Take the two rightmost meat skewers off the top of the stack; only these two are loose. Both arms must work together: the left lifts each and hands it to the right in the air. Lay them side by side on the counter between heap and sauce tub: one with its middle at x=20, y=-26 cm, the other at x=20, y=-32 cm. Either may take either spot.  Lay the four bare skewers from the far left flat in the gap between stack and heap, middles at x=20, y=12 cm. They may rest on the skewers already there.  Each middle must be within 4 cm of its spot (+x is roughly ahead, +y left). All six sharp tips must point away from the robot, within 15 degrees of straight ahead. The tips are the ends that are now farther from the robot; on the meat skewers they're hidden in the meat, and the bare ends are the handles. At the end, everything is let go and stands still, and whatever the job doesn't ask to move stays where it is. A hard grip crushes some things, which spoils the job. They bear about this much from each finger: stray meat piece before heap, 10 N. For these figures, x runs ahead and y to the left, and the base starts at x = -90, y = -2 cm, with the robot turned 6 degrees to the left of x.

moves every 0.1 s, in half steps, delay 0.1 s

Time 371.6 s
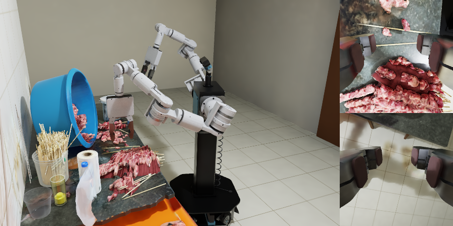C520 R447650860466594493446487583070e546584908 L425695674497599514597500525101e492624626 E500530

hold
R500502500500500500505
hold
hold
hold
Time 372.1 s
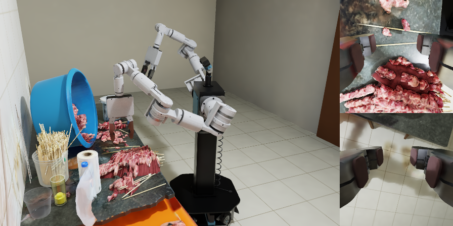C520 R447650860466594493446487583067e546584908 L425695674497599514597500525101e492624626 E500530

R500500500500500500506
hold
hold
hold
hold
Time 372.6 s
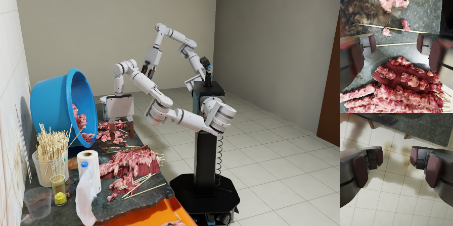C520 R447650860466594493446487583073e546584908 L425695674497599514597500525101e492624626 E500530

hold
hold
hold
hold
hold
